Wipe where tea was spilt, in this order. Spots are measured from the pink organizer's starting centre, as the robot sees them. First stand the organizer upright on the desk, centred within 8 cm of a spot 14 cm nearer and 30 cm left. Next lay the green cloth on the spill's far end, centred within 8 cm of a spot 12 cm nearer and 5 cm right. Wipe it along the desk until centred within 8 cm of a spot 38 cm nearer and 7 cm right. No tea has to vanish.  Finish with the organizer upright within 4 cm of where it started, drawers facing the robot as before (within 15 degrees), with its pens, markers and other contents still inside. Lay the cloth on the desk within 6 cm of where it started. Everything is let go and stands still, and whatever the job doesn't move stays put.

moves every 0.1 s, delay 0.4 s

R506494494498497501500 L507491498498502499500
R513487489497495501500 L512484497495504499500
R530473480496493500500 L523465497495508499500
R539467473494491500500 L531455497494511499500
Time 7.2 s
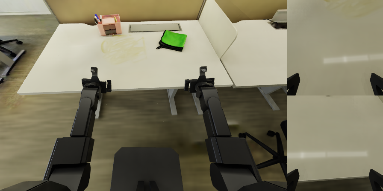C560 R577631352512554583599485496099e581607234 L435632352488554583599516504099e433607234

R545459470495489499500 L534443498494513498500
R543458469494488500500 L535438500494513498500
R544458468493489499500 L535436500495513499500
R543460468493488500500 L537440498494513498500
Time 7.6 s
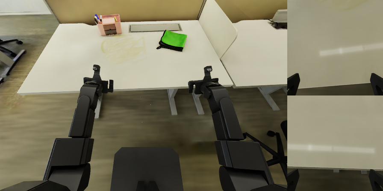C560 R582626344498563577599490510099e591603230 L444627347497567574599512493099e432607237

R538465472494489500500 L534447498495512498500
R537471475493492499500 L531452499496511498500
R525479482495494500500 L525465499497508498500e475479533
R520487487497496499500 L519473501499505498500e450467533
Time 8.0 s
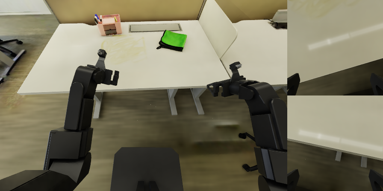C560 R596611331480571567595498531099e611592222 L458606344513578561596505473099e432605247

R509495492 L499488500500503506500
R507501497 L495495501502501504500
R503501499 L504497501
R503501499 L503499499
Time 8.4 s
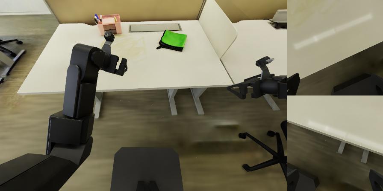C560 R606601323473575560591500541099e623582218 L471593343525581552592496462099e429600258

R503500500
R503501500
R502500500
hold
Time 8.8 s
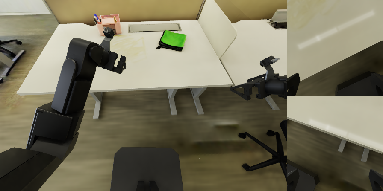C561 R605600318473576559591500542099e623579214 L467589339523581554592500461099e419593258

hold
hold
B505502501
B510503501
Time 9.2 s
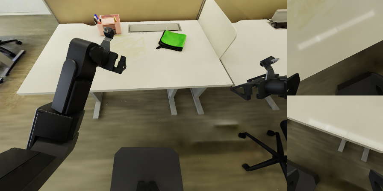C561 R606600318473576559591500542099e623578215 L467589339523581554592500461099e419593258

B514505501
B518506500
B519507500
B520507500
B519508500
B519508501
B519508500
B519507500
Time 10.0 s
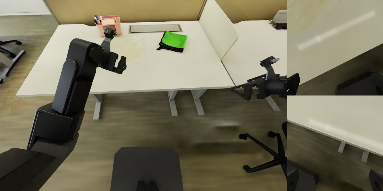C560 R607601322473576559591500541099e623579217 L468590344523581554592500461099e419595263

B520507500
B520507500
B520507500
B519508500
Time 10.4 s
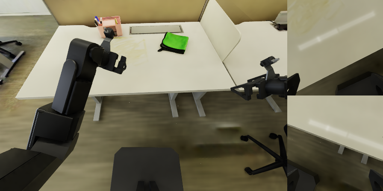C560 R607600322473576559591500541099e624578218 L469589344523581554592500461099e420594263

B519508500
B519508500
B519507500
B519507500
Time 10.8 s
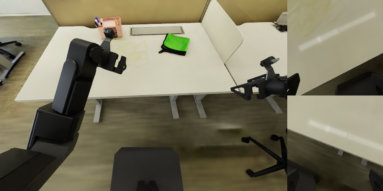C560 R605600322473576559591500541099e622578218 L466589344523581554592500460099e417594263

B519507501
B519507500
B520508500
B520508500
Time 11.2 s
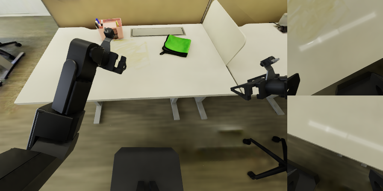C561 R608602321474576559591500541099e625580216 L469591343523581554592500460099e420596262

B520508500
B520508500
B519507500
B519507500
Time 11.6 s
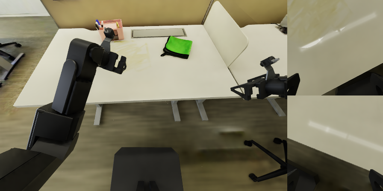C560 R607597316473576559591500541099e623576211 L468587338523581554592500461099e419591257

B519507500
B519507500
B519507500
B519508500
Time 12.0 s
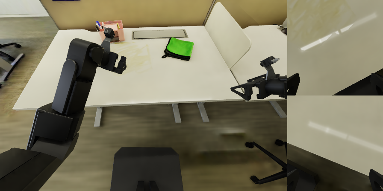C561 R610602323473576559591500541099e628580219 L472591344523581554592500461099e423596263

B519508500
B519508500
B520507500
B520507500
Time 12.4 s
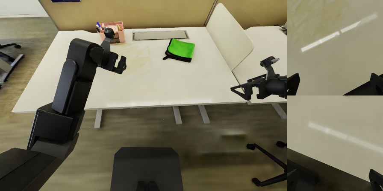C560 R609597322473576559591500541099e626575217 L471586344523581554592500461099e422590263

B520507500
B519507500
B519508500
B519508500
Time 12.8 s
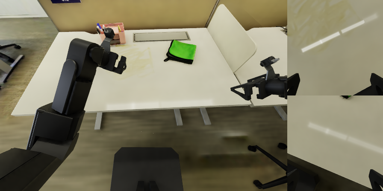C560 R608600324473576559591500541099e625578219 L469589345523581554592500461099e421593264

B519508501
B519508501
B519507500
B519507500
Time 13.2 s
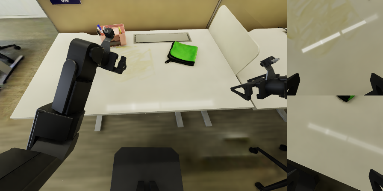C560 R606600323473576559591500541099e623578218 L467589344523581554592500461099e419593263

B519507500
B520507500
B520507500
B520508500
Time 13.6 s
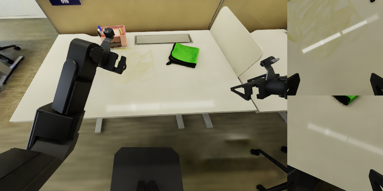C561 R606601321473576559591500541099e623579216 L467590342523581554592500461099e418595261

B519508500
B519508500
B519507500
B519507500
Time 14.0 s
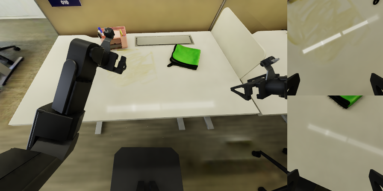C561 R607601321473576559591500541099e624580216 L468590342523581554592500461099e420595260

B519507500
B519507500
B519508500
B520508500
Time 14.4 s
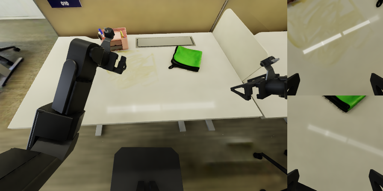C560 R604603326473576559591500541099e622582221 L466593347523581554592500461099e417597266

B520508500
B520507500
B520507500
B519507500
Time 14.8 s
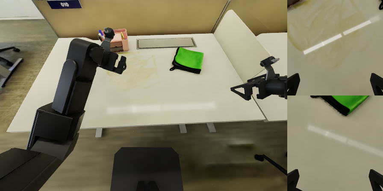C560 R607599324473576558591500542099e625577220 L468588344523581554592500462099e420593263

B519507500
B519508500
B519508500
B519508500
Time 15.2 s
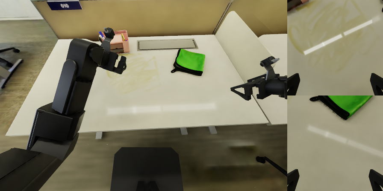C560 R606601323473576559591500542099e624579219 L468590344523581554592500461099e420595262

B519507500
B519507500
B519507500
B519507500
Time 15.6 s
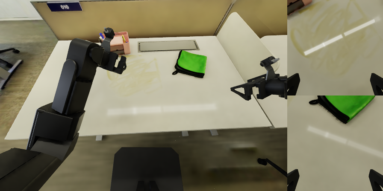C561 R607599323473576559591500541099e624577219 L469588344523581554592500461099e420592263

B520508500
B520508500
B520508500
B520508500
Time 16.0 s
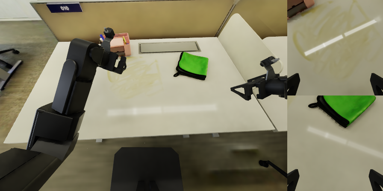C561 R611602317473576559591500541099e628580212 L472591339523581554592500461099e423596258

B519507500
B519507500
B519507500
B519507500
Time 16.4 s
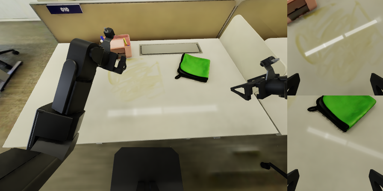C560 R607601323473576559591500541099e624580218 L469591345523581554592500461099e420595263

B519507500
B519508500
B519508500
B519508500
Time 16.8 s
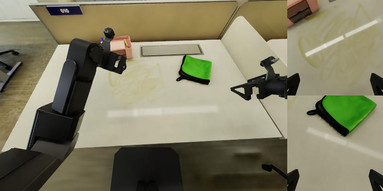C561 R607600321473576559591500541099e624579216 L469590343523581554592500460099e420594261

B519507500
B520507500
B520507500
B520507500
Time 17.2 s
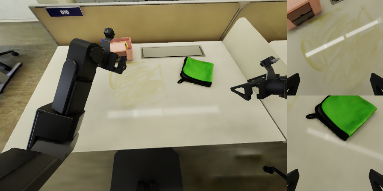C560 R604600323473576559591500541099e621579218 L465590344523581554592500461099e417594263

B519508500
B519508500
B519508500
B519507500
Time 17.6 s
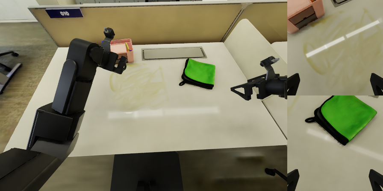C560 R603595321473576559591500541099e620573217 L465584343523581554592500461099e416589262

B519507500
B519507500
B519507500
B520508500
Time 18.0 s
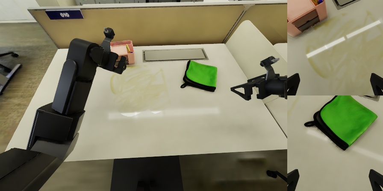C560 R607601320474576559591500541099e623579215 L468590342523581554592500460099e419594261

B520508500
B520508500
B520508500
B519507500
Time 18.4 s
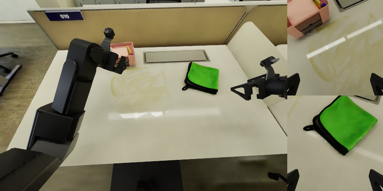C561 R607597323474576559591500541099e624575218 L469586345523581554592500460099e419591264

B519507500
B519507500
B519507500
B519507500
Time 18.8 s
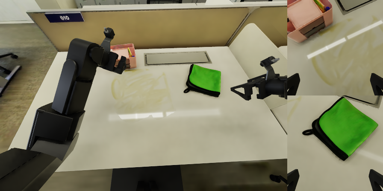C560 R608599319474576559591500541099e624577215 L469588341523581554592500460099e420592260

B519508500
B519508500
B519508500
B519508500
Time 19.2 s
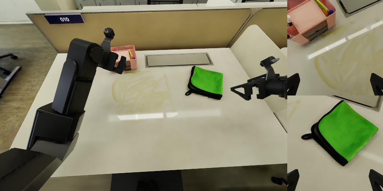C560 R608602322473576559591500541099e625580218 L470591344523581554592500461099e421595262

B520507500
B520507500
B520507500
B519507500
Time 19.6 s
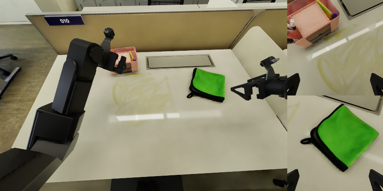C561 R606606320474576559591500541099e622585216 L467596342523581554592500460099e418600262

B519507500
B519508500
B519508500
B519508500
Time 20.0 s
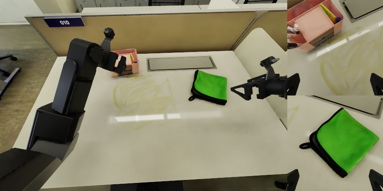C560 R604601323473576559591500542099e622579218 L466590344523581554592500461099e417594262

B519507500
B519507500
B520507500
B520507500
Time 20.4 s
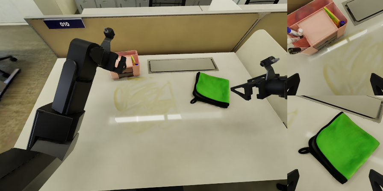C561 R606603321473576559591500541099e624582216 L468593342523581554592500461099e420597260

B520508500
B515506500
B510504500
B505503500
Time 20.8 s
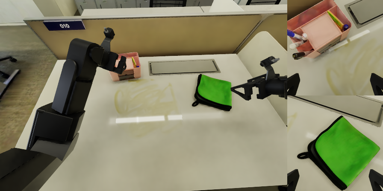C560 R605602326474576559591500541099e622580221 L467591348523581554592500460099e418595267

hold
hold
hold
hold
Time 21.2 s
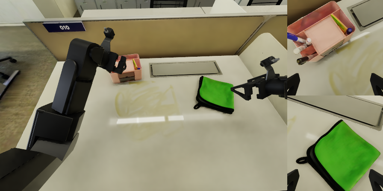C560 R608599320474576559591500540099e624577215 L470588342524581554592500460099e421592262

L506505507498497500493
L512509514496493501493
L525518524493490500482e524496527
L530522531492487500485
L533528535490485500476
L537531536489484500484
L536532538488484501476e548483538
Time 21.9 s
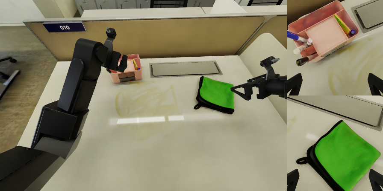C560 R608599319474576559591500540099e624577215 L473591347517583553595499470085e427592266

L535532537488484501484e546476540
L528530534489485502480
L526529528489486502489
L519524519491489502489
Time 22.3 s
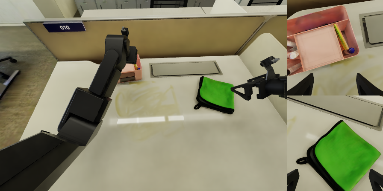C560 R608599319474576559591500540099e624577215 L486600361506589546600496495052e444588279

L512518513493493501495
L503512506495496500500e505486512
L499507501497498500500e497492507
L494502502
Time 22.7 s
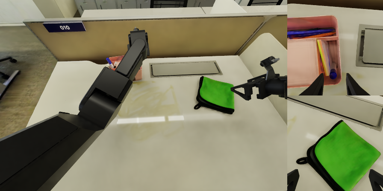C560 R608599319474576559592500540099e624577215 L498609373496593536599499514029e459580291

L494501501
L496501500
L496501501
L497501501
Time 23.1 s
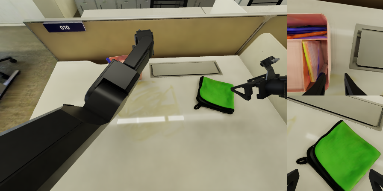C560 R608599319474576559591500540099e624577215 L500611375496594533599498517026e463576294

L497501500
hold
hold
hold
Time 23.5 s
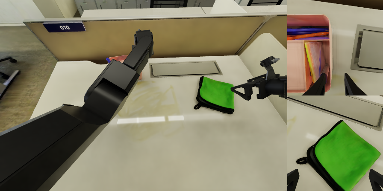C560 R608599319474576559591500540099e624577215 L499611375495594533598499517026e463575294

hold
L497506502
L494512504
L493519504
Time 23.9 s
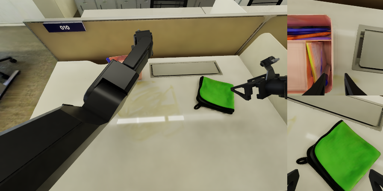C560 R608599319474576559591500540099e624577215 L498612375495594533598499517026e463576294

L494522504
L496524504498498499500e499493506
L499524505e501490508
L495521507499501502492
L497523505497500500492
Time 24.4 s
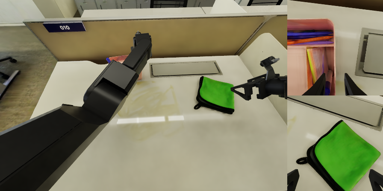C560 R608599319474576559591500540099e624577215 L496617377493593535599501517026e463575295

L501517500497499499493
L503511497497499499500
L504508497498500499495
L503507496
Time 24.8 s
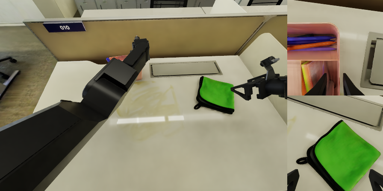C560 R608599319474576559591500540099e624577215 L494625381493593535598501518018e463572297

L503505497498500498486
L504504497499500498487
L503504497
L504504497
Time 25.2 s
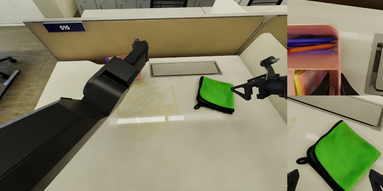C560 R608599319474576559591500540099e624577215 L494627381492594534598502518012e464571298

L502503498
L501503498
L501502499
L501495499498500500499
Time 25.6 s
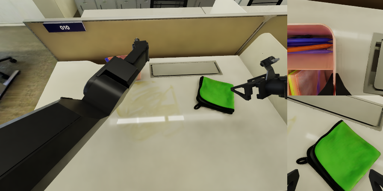C560 R608599319474576559591500540099e624577215 L494627381493594534598501518002e464570298

L501489498497500501499
L500485499497500502498
L501481502499500501498e495488508
L501483506e495489508
L500482510504503502498
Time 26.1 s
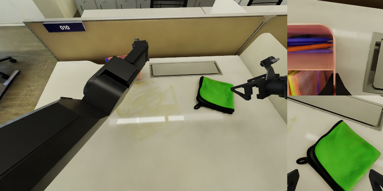C560 R608599319474576559591500540099e624577215 L494627380494595530598500519002e464570298

L500485510504502502498
L501485510504502501498
L501485509504502501498
L501485509504501501498
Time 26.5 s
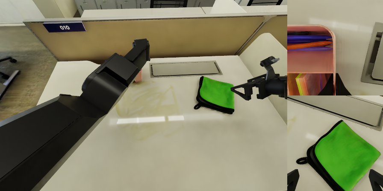C560 R608599319474576559591500540099e624577215 L495626378494597525598501520002e463568300

L500486509504501501498
L501488507503501501498
L501494504
hold
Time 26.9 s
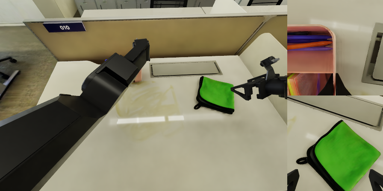C560 R608599319474576559591500540099e624577215 L495625378493597525598502519002e463568300

hold
hold
R501509502498500499492 L489501494
R502517505495501498492 L478500489
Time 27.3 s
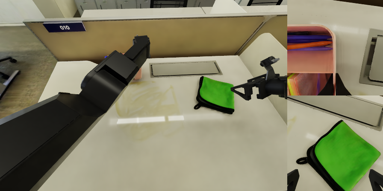C560 R608599319474576559591500540099e624577215 L495622380493596528598502518002e462568300

R504530509491502496479 L460503483
R502537513490502496483 L452504479
R502544514489503496473 L450502478
R500548513487503497482 L455498479
R498545510489502499483 L458497479
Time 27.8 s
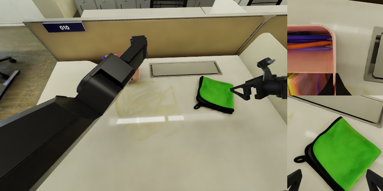C560 R609604321477581555592499540082e624578218 L488622377493596527598502518002e454572297

R499538509492502498492 L457498478
R499533504495502499500 L454500476e452504475
R496528502 L451500477e451499474
R497518500 L448499478
